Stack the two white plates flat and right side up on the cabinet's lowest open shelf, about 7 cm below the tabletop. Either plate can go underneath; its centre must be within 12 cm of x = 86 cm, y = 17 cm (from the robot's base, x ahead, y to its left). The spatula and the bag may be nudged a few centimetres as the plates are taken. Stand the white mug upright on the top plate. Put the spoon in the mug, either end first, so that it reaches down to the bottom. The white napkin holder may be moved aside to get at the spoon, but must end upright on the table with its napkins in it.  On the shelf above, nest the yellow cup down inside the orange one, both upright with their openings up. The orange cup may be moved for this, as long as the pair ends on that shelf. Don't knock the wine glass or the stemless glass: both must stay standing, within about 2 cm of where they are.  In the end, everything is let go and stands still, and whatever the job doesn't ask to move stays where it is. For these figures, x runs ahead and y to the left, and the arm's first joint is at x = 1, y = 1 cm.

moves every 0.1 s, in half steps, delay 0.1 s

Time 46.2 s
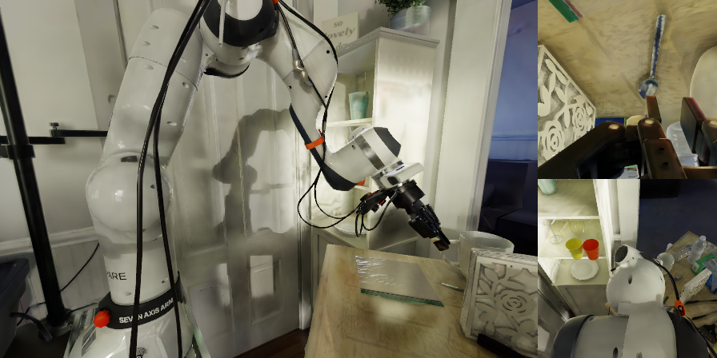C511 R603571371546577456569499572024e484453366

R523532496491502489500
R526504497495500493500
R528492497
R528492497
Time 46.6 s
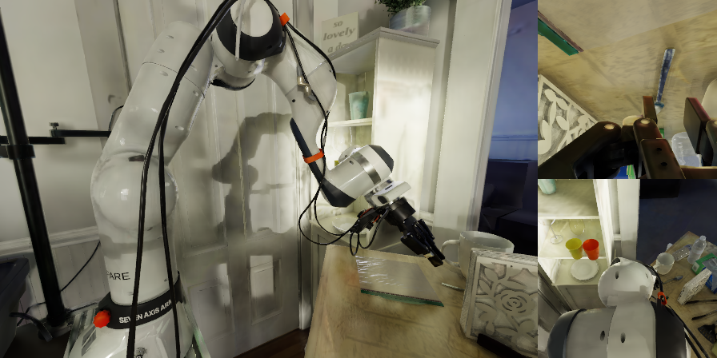C511 R602579371549573453570499571027e486457371

R524496499
R520500500
R514504500
R508508499
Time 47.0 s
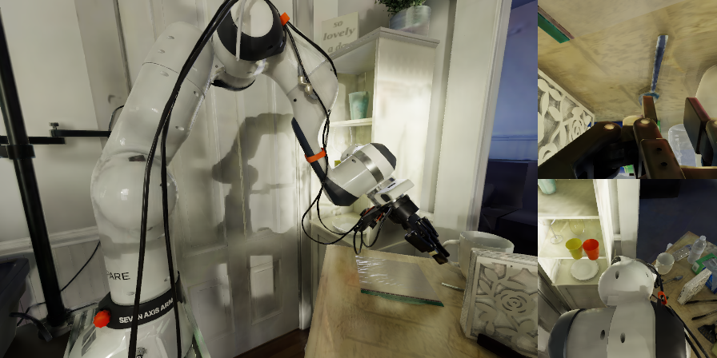C511 R605577371550572452570498572027e487457372

R504506498
R500502496
hold
R498496496
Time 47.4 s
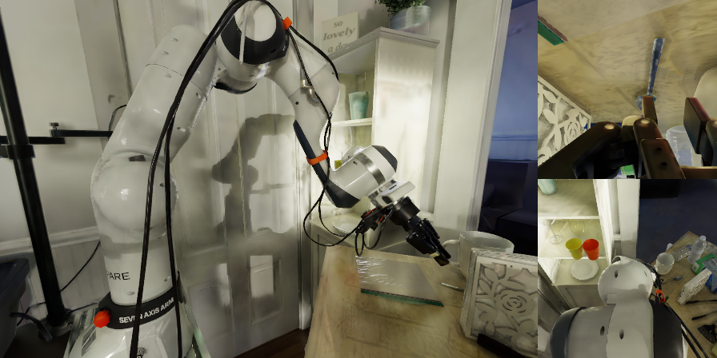C511 R606578371550572452570499572027e488458372

R498496498
R498496498
R496498498
R496498498
R496498500
R496498500
R496498502
R496498502
R496498502
R496498500
R496498502
R496498502
R503514494494500495500
R509532487489500491500
R514548481485500486500
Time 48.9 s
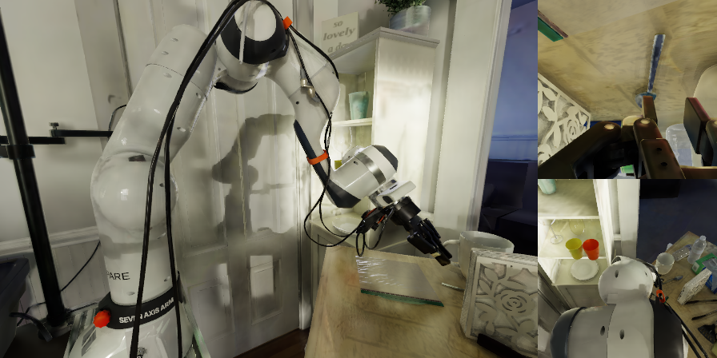C511 R606578370552570451569499572027e488459373

R516560482484502484500
R520558484484502484500
R525544491487502487500
R529534495489500489500
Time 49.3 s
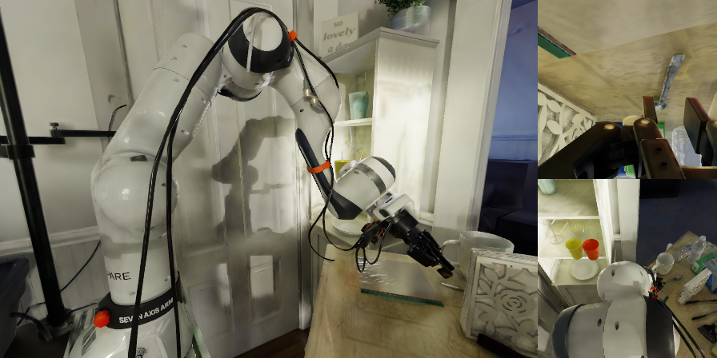C511 R606586367555564447569501572027e491463376

R531526495491500489500
R529522493493500489500
R527522493493500489500
R523516496495500491500
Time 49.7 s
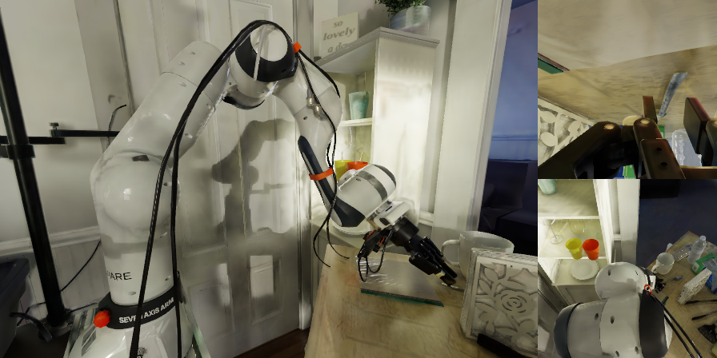C511 R608588366556562445569501572027e492466378

R522518498497500494500
R522518498497500494500
R522518498497500494500
R520516498
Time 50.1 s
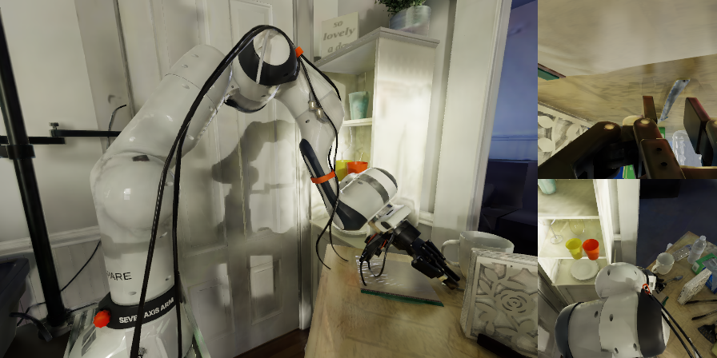C511 R609590365557561445569501572027e494468379

R518514500
R516510502
R516508504
R512508503
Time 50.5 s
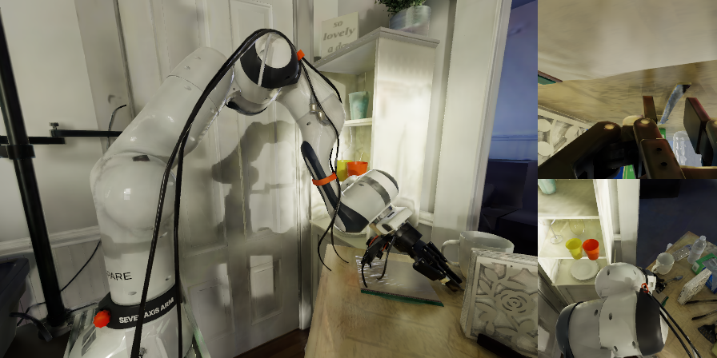C511 R610591365558560444569501572027e494469380

R510508505
R506506503
R502504502
hold
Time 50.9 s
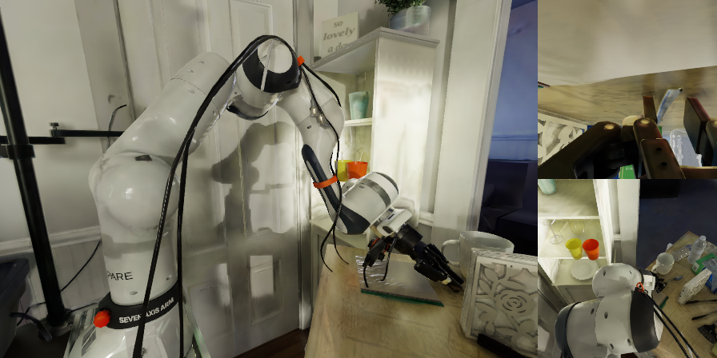C511 R611592366559558443569500572027e495471382

hold
hold
hold
R496502500
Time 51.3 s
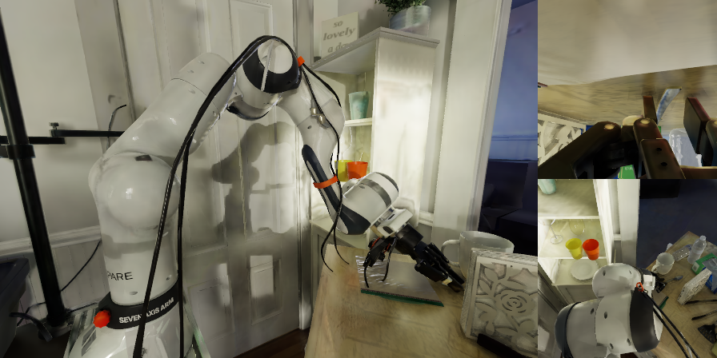C511 R612592366559558444569500572027e495471382

R496502500
R496502500502500502473
R496502500502500502473
R496502500502500502476
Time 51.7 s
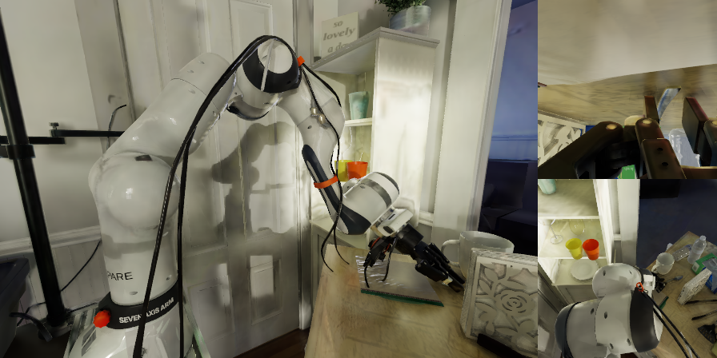C511 R612592366559558444569500572020e495471382

R494502499502500502486
R494502499500500502493
R494502499500500502493
R492478501502502502493
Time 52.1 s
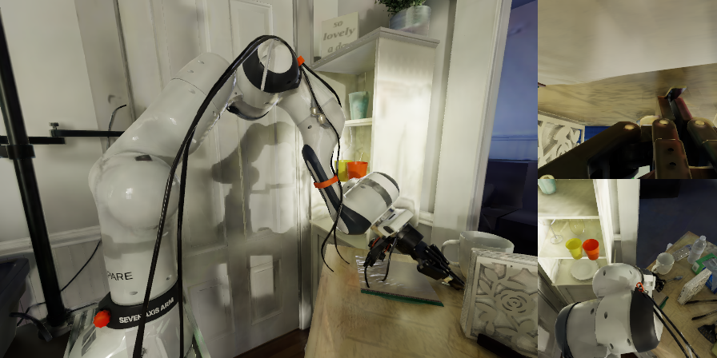C511 R612592366559558444569500573007e494471382

R489452505
R487404507512502515493
R483360506521502526493
R481322506532502538493
R477300504540500543493
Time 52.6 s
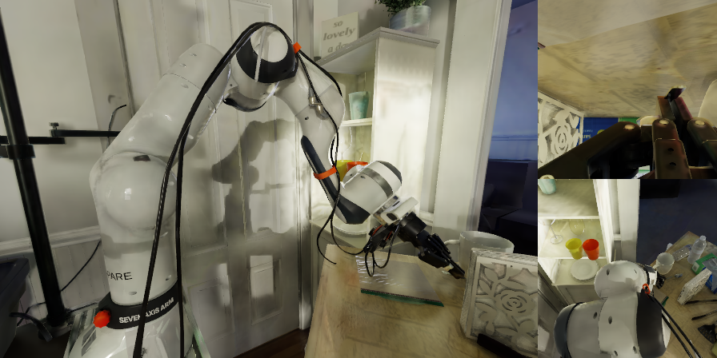C511 R612582367554565447570500572007e492465377

R473296507543498547493
R469302511545500549493
R483336540545504551493
R506366573548510554493
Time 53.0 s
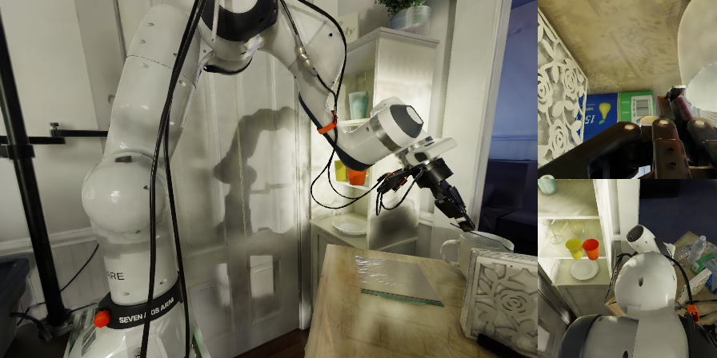C511 R612552367539585464571497570007e484451362

R533402602550514554493
R552432612547516551493
R554466594536510540493
R560530573536510538493
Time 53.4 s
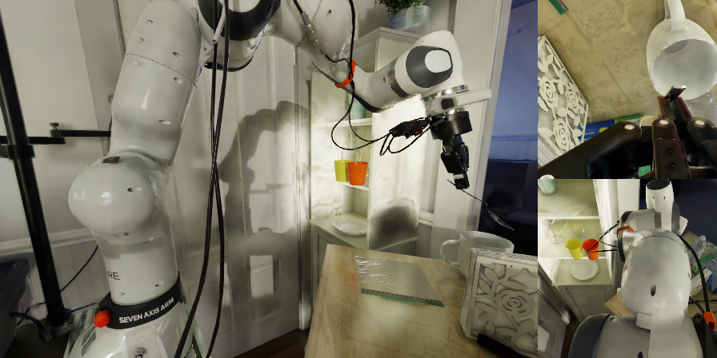C511 R615531379514598486579497562007e489455359

R562580555542512541493
R555624530540512537493
R551650510539510532493
R536638504530504523493
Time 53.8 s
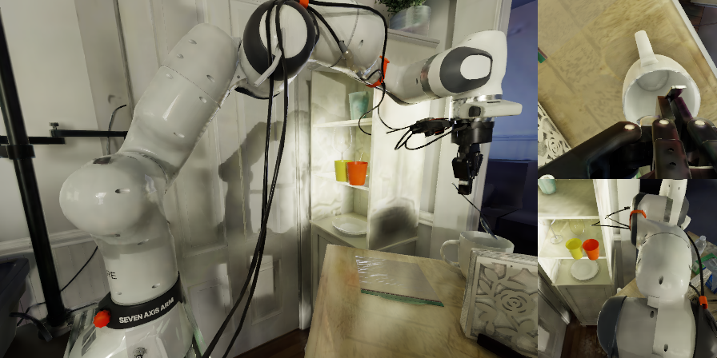C511 R623545382499600503584499554007e503469359

R521614512522500519493
R510576523517498514493
R503550530513496509493
R499524530511496507493
